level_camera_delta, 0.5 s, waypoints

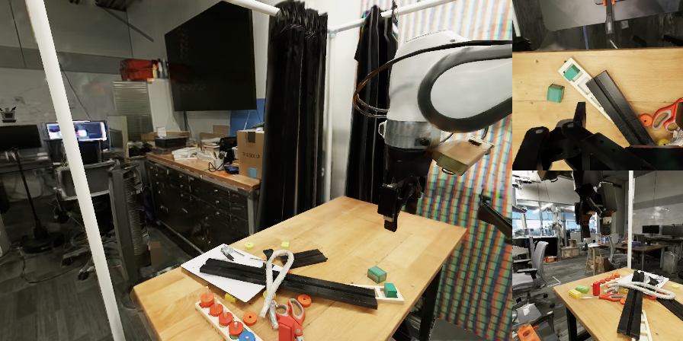R 295 238 477, 8 99 10, -79 13 -60, 81. Camera 530, -1 24 97, 100 3 0

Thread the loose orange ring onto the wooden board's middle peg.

R450520510500500500469
